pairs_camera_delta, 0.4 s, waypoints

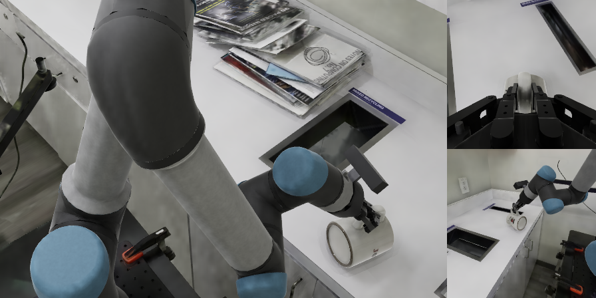R 285 123 1079, 59 31 74, 41 68 -61, 17. Camera 1020, 0 -67 -74

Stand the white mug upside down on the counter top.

position x=-10 y=-8 z=-16 rotation rx=-7.9 ry=-13.3 rz=+11.8 grip=-17
